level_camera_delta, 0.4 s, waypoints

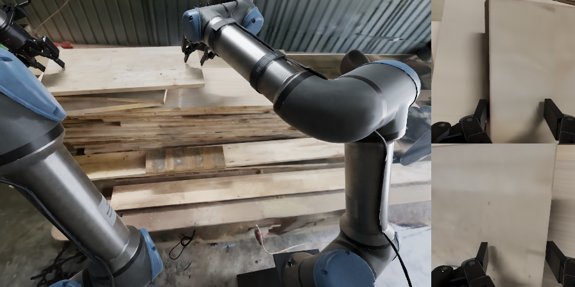R -43 490 724, -35 93 6, 91 33 26, 62. L -528 495 631, 29 93 21, 93 -33 17, 62. Camera 849, 7 82 57, 100 -9 0

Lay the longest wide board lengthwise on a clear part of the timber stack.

R521495500500500502499 L534496507501502499499
